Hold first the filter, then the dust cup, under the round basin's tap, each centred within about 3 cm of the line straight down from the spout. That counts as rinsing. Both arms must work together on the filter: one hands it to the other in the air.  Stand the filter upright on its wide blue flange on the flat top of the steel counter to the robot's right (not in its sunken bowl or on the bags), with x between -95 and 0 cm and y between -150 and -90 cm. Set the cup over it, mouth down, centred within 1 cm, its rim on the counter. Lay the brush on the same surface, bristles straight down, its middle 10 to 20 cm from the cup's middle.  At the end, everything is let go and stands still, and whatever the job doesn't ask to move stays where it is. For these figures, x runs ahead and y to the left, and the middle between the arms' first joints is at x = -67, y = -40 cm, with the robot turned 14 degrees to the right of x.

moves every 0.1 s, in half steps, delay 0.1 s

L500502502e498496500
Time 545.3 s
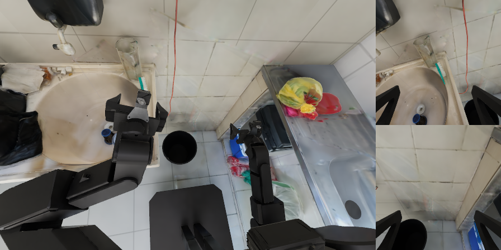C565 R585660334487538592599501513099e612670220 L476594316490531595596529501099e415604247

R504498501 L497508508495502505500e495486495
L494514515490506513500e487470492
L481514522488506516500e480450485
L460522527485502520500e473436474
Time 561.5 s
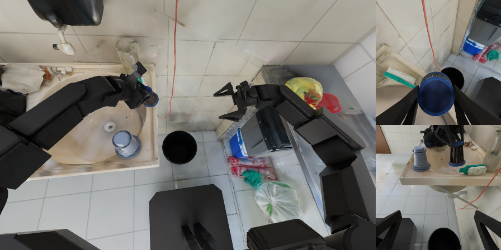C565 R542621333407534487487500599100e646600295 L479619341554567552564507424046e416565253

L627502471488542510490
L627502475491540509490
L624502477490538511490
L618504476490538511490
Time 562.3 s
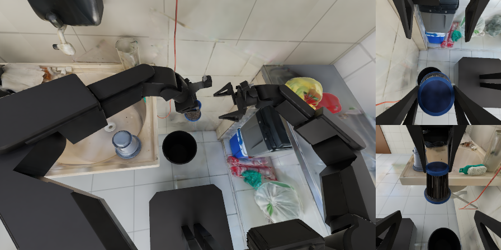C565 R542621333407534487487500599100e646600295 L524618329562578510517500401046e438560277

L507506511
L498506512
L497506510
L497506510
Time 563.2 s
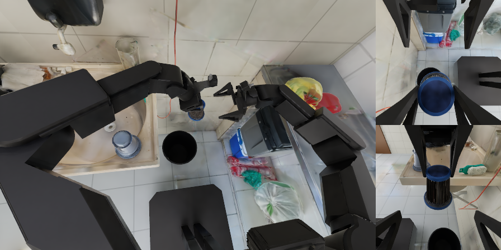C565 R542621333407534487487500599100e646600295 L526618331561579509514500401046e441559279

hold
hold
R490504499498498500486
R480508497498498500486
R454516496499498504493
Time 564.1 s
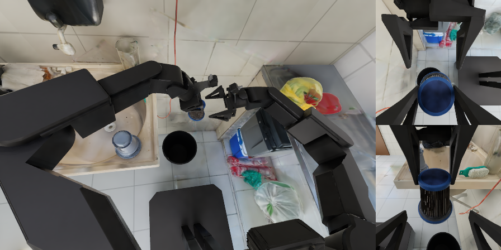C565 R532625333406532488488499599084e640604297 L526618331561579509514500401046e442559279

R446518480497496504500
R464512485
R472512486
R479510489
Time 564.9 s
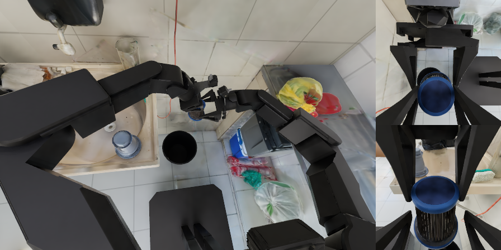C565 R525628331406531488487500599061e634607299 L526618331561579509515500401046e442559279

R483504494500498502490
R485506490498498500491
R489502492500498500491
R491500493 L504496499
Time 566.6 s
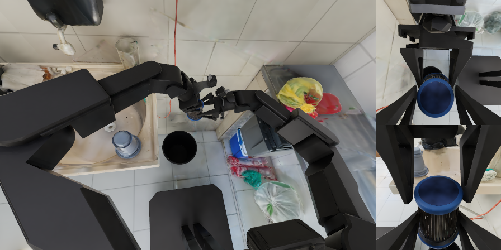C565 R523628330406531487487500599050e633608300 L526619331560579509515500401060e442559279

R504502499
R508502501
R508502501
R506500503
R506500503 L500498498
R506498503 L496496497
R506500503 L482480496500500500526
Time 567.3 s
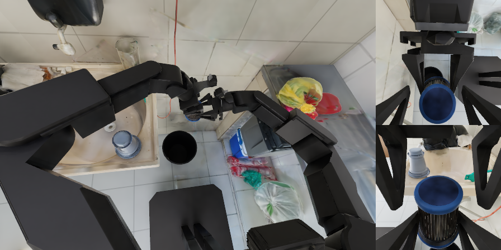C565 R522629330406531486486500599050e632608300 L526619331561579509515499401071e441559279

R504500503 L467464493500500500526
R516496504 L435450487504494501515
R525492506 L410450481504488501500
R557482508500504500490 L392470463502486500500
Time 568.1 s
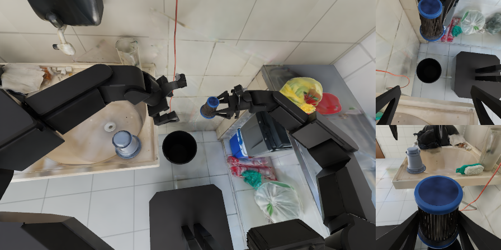C565 R545624333405532498498500600050e650603289 L497610318558580516527499404097e420556254

R627480471500536500490 L387508440500482502500
R625478461500536502490 L387510442501480504500
R622474463500536502490 L389508440501482504500
R622478465498536500490 L389508440500482502500
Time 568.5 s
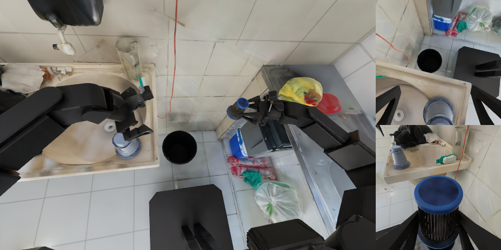C565 R572621330409532526528501596050e671594267 L475612306555581522538499407097e410559233

R624478469498538500490 L387508442500480502500
R623480471498538498490 L389510444502480502500
R625482469498538498490 L394508449502482502500
R625484473498540498490 L411508459500484502500
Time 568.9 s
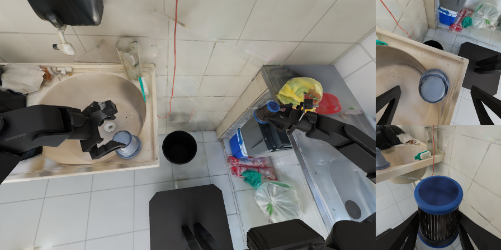C565 R595617327419532549552501586050e681580247 L458613296552582526546500411097e405563216

R627490473496540497490 L421504473502484500500
R626500477496540499490 L447502489502488500500
R628510484494542499490 L468502500500490502500
R631522490494542497490 L483500504500494502500
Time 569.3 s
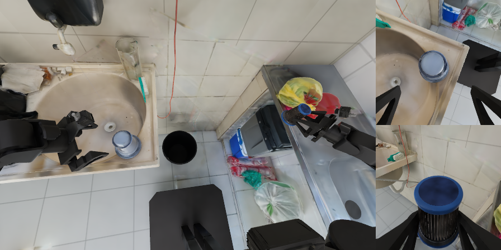C565 R625614323439532573577501564050e682560229 L448614291550582529551500414097e404566206

R633528498496542497490 L488498502
R643534504494544499490 L487500504
R649534505496546497490 L487500504
R653532505497548495490 L490500503
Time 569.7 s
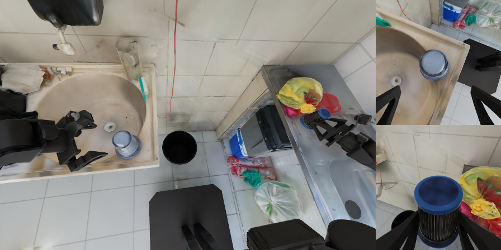C565 R646617323458533585590502543050e680553224 L447614291549582529551500414097e404566206

R649532503496546497490 L492500501
R649530503498546498490 L494500499
R651532501496546497490 L496502499
R643534502496542497490
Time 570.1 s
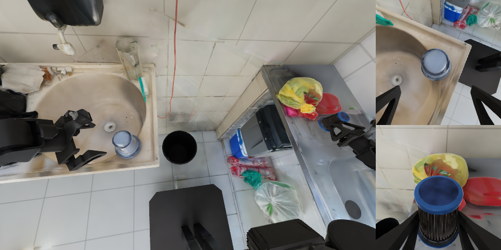C565 R673623324487535593599502514050e680552224 L446614291549582530552500415097e404566206

R633538504498540498490
R596558505500530498490
R559578508500520502490
R525584508495510503490
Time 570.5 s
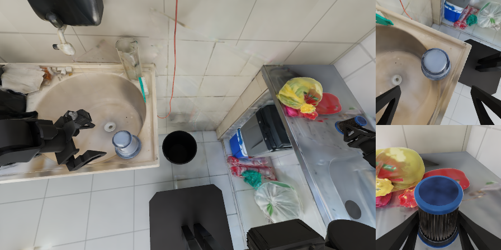C565 R697629323511534593599499489050e681555227 L446614291549582530552500415097e404566205

R511576506
R504550503
R502536502
R499520504
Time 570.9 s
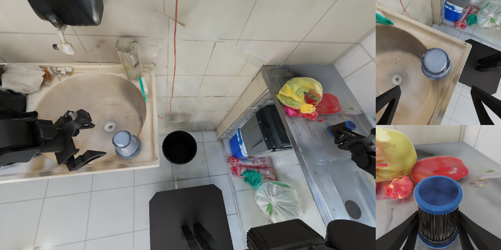C565 R699639324513535593599499486050e682561232 L446614291549582530552500415097e404566205

R499516504
R497516504
R497516504
R495516503
R495516503
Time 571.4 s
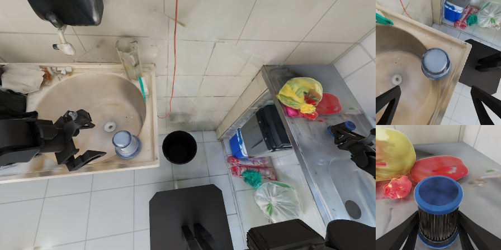C565 R699640324514535593599499486050e682561233 L446614291549582530552500415097e404566205

R495512503
R500504502
hold
hold
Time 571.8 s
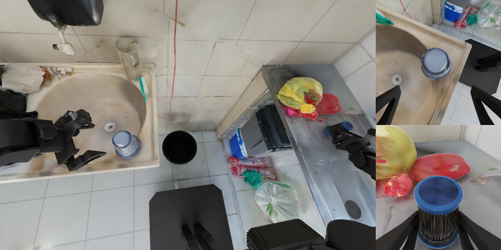C565 R699641324513536592599500486050e682563234 L446614291549582530552500415097e404566205

hold
R500506500
R500512500
R500518500
R498520500
R500518500
R500516500
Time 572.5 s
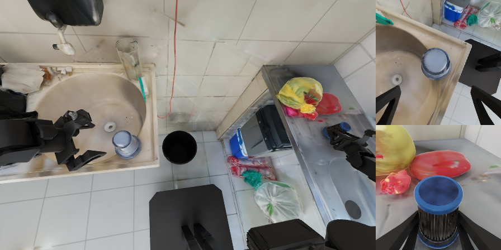C565 R699644324513536592599499486050e682564235 L446614291549582530552500415097e404566205

R500510500
R498510500
R498512500
R498518500
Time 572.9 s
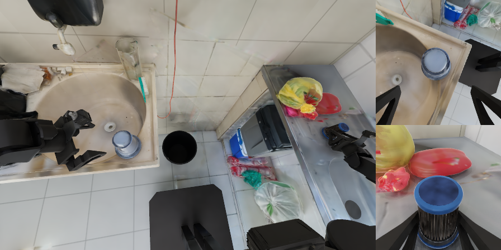C565 R699646324513535593599499486050e682565236 L446614291549582530552500415097e404566205

R500500500
R500500500500500500490
R500498498
hold
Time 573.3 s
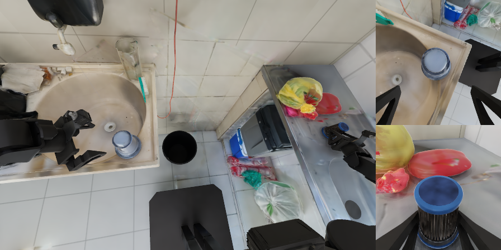C565 R699646325514534593599499486050e682566237 L446614291549582530552500415097e404566205

hold
hold
R498500498500500500540 L506508503
R498500498500500500540 L509516505
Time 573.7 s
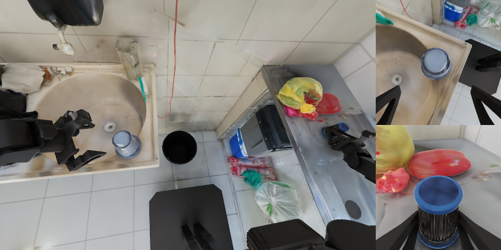C565 R699646325514535593599499486054e682566237 L446614291549582531553501415097e404567206

R498498500500500500540 L527538512
R500496500500500500521 L540558518
R499490492500500500509 L558570516494508499500
R496484483 L570568520496512499500
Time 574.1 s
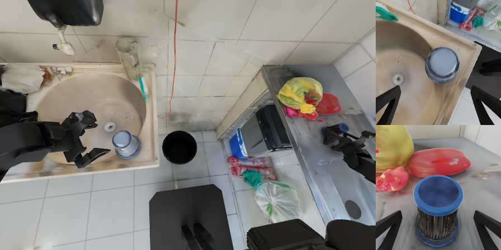C565 R700647324514535593599499486099e682565236 L447622295547581534557502418097e404567208

R493468461 L565560515496512499500
R496456441 L555552510496510499500
R496438427 L544534506498508500500
R490432424 L538524501496508499500
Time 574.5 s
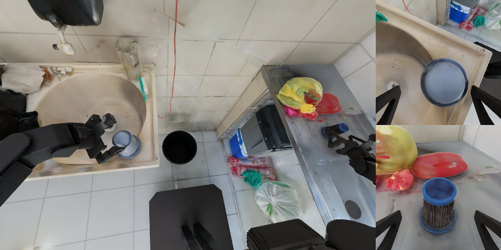C565 R699640317514534593599499486100e681559231 L454633299547581534556502417097e405567217

R488434440 L531512498498508500500
R490442454 L529506498498510500500
R489464474 L527502498498508500500
R492478487 L525502497498508500500
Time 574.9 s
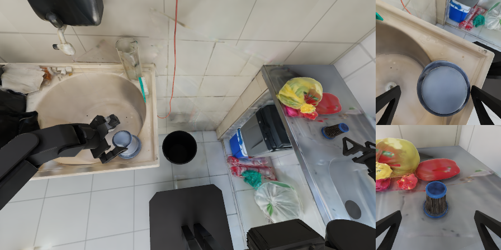C565 R698629307514535593599498486100e679548222 L455635300547582533556501417097e405567219

R495490495 L525502497498508498500
R496492497 L525502497498508498500
R500492498 L519502497498506500500
R501492496 L510502497
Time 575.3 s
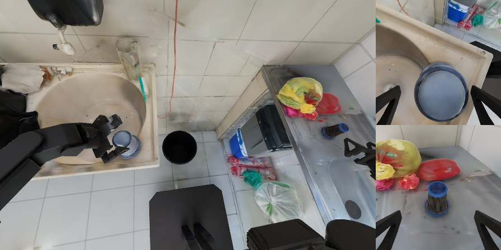C565 R697628306514535593599499486100e678546221 L457635300548582532554501416097e405567220

R501492496 L506500499
R501492496
R500494498
hold
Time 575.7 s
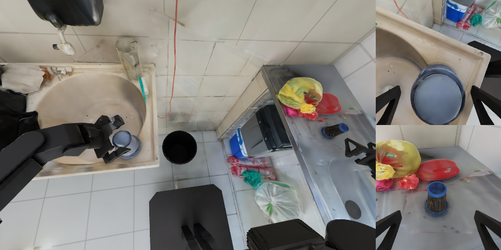C565 R697628306514535593599499486100e678546220 L458635299548582531553501415097e405567221

hold
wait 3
R486494500502496500500 L500500500500500500460
R474488498500490500500 L500500500500500500460
R440478496500478500500 L500500500500500500473
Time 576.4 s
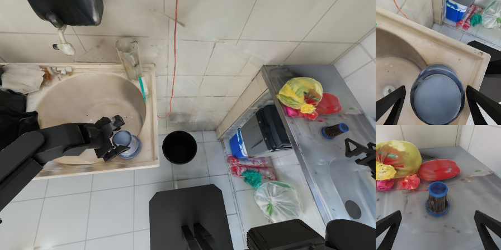C565 R696627305512535593599499487100e677545219 L458635299548582531553501415076e405567221

R416468494500470498500 L500500500500500500488
R386462490500464500500 L500500500500500500488
R370458490500458502500 L500500500500500500488
R365462501500456502500 L498488502502498498490
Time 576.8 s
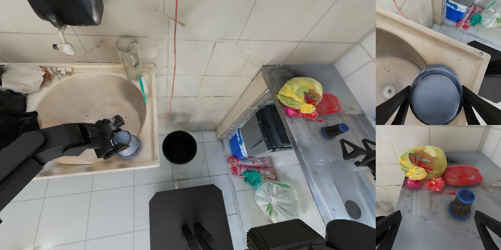C565 R675619304488535593599499513100e675540215 L458635299548582531553501415068e405567221

R369468512502456500500 L495476505505494497490
R367480528502454502500 L481458520509488493490
R365488540502456502500 L467444532513482492490
R361498555501454504500 L437450560519474491490
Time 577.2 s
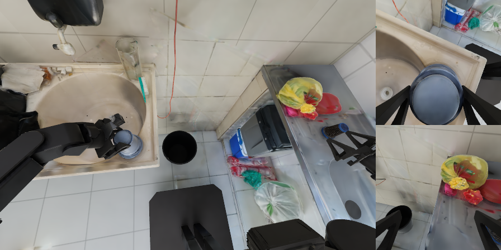C565 R654614306466537587593498537100e674539214 L459632300551580532554499416068e405567221

R353502558501450506500 L413466577522468489490
R360498561503452505500 L394494592518464490490
R368496562505456505500 L391512598518466490490
R374492565505458505500 L395526600515468492490
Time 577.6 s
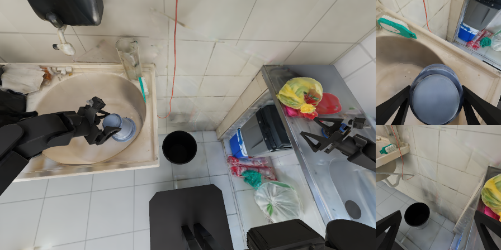C565 R626615315439538569575501566100e680553225 L448627314552569550568502427068e405567222

R378492566505458505500 L397522601513470492490
R374492561507458505500 L395520600515470492490
R375498557505460507500 L391520602516468490490
R370504546505460507500 L391520600516468490490
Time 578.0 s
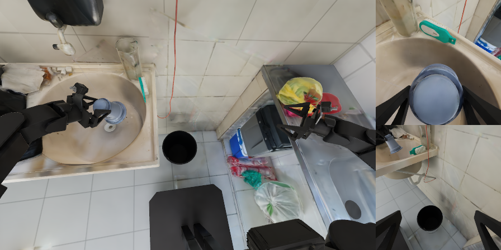C565 R600615324420537546550502586100e682576242 L433632332548559565580502440068e408570234

R369512540503460505500 L389518600515468492490
R366516532501458504500 L399512587515470494490
R364518531501460504500 L407508576513472496490
R363524529500460502500 L429502549508480497490
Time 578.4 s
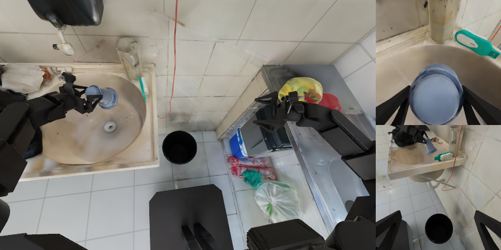C565 R571617328408535516518500598100e669596268 L418637351540548578589499455068e413576250

R363524527500460502500 L441498534506484501490
R377520529500466502500 L460490515506490501490
R393522527498472500500 L471488508504492501490
R430518525498484498500 L479490503
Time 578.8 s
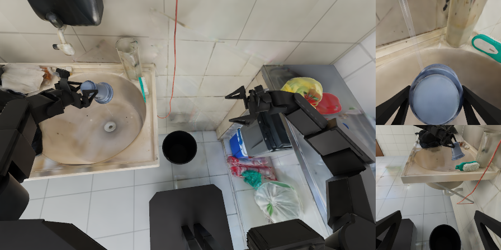C565 R550620329406533493493500600100e654604286 L413638355537546581591499459068e416579255

R453512522498492500500 L482490501
R478510513 L482490501
R486508512 L484490502
R485504504 L484492502
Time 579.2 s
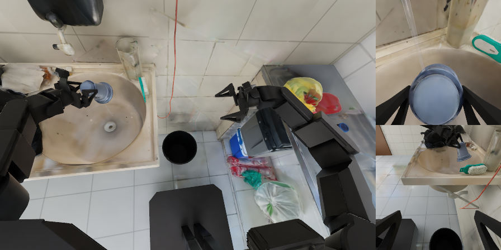C565 R544622332407533487487501599100e646605292 L412638355536546581591499460068e416579255

R486504502 L488494500
R486504502 L494494501
R486504502 L496496499
R490500503 L496496499
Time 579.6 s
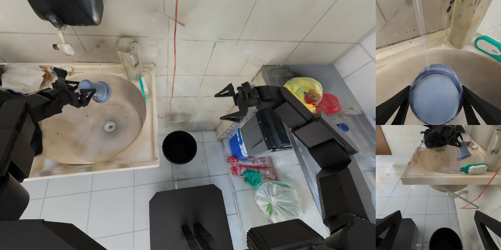C565 R543622332407534487486501599100e646605293 L411637356535546582592500461068e416579255

R495500503 L496498499
hold
hold
hold
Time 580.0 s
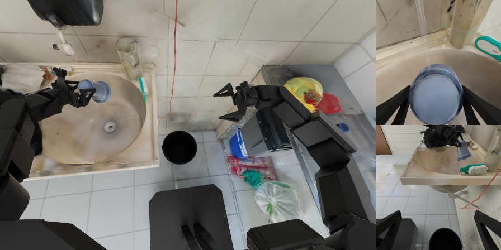C565 R542622332407534487486501599100e645605293 L411637356535546582592500461068e416578255

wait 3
L512496498500504502490
L525492495499506504490
L560482488497516506490
L588470480495524505490
L609460475493528507490
L623462471491532509490
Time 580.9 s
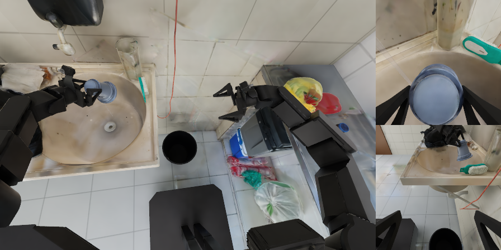C565 R542622332407534487486501599100e645605293 L423633354540551576587504451068e415574252

L634460468493534509490
L632462468493534509490
L630460466493534509490
L628460467493532509490
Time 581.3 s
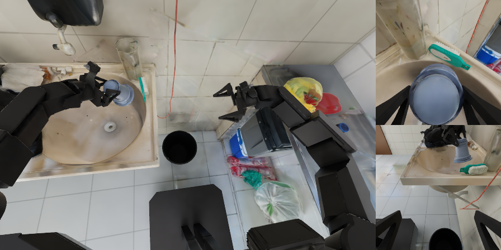C565 R542622332407534487486501599100e645605293 L443627350550558565577506436068e414569250

L634462468493534509490
L642466467491536509490
L652474471490538511490
L652478471492538511490
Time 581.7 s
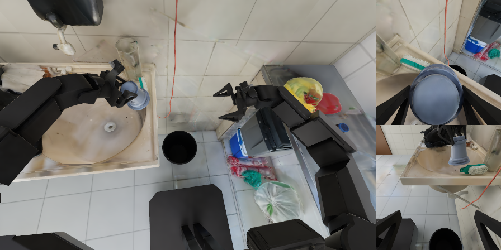C565 R542622332407534487486501599100e645605293 L463621344555566551564507423068e416564252

L646488468492536511490
L642494465492536511490
L643496461490536511490
L640496463490536513490
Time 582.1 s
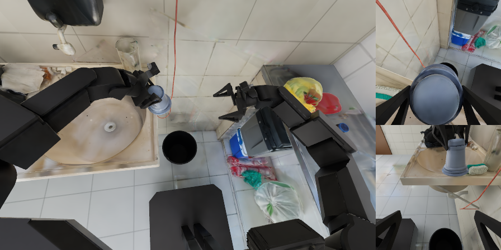C565 R542622332407534487486501599100e645605293 L488619340559573535546506411068e423559261

L638496463490536513490
L638496463492534511490
L624498465492532511490
L610498465492530511490
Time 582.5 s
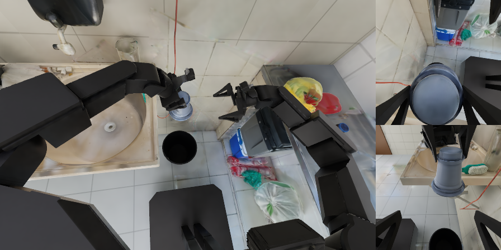C565 R542622332407534487486501599100e645605293 L512618335559579519527503404068e435556273

L578498477497520508490
L552496487497514506490
L521498493497506504490
L510496501
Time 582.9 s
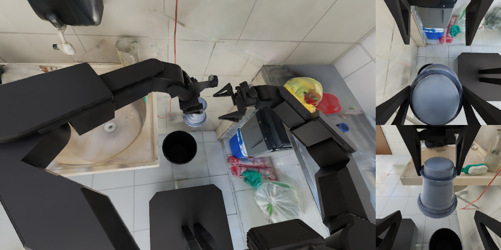C565 R542622332407534487486501599100e645605293 L526618330557582508514500401068e444554279

L504498501
L504498499
L504498499
L504498499
L505500497
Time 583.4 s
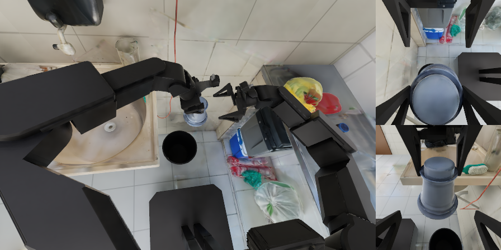C565 R542622332407534487486501599100e645605293 L526618331557582508514500401068e445553280

hold
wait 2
R490504499
R480506497
R457514490498498500500
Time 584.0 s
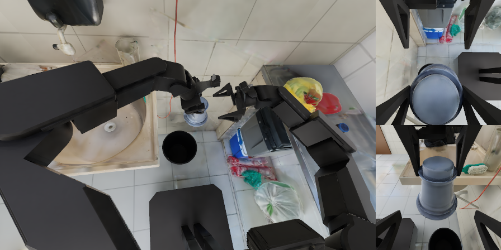C565 R541622333407534487487501599100e644605294 L526618331557582508514500401068e445553280

R441522486496498499500
R430526478494496499500
R431530476494496499500
R446530478
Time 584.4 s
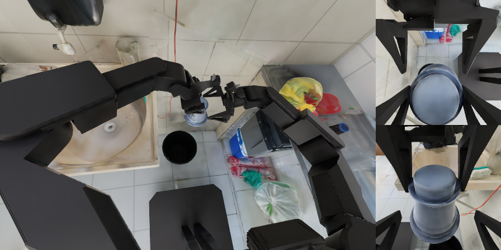C565 R530624332407534487487502599100e637608297 L526618331557582508514500401068e445553280

R462528483
R481520491
R491516495
R497514495
